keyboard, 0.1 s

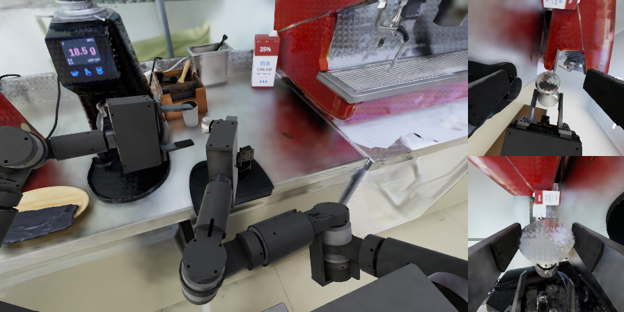R -7 323 416, 11 7 99, 1 100 -7, 58. L -116 324 443, 85 17 50, 7 -98 21, 86. Base. Head -20 44. Camera 468, 0 69 72, 100 0 0

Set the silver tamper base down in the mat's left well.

R> x13 L> d12 r3 s2 e1 x8
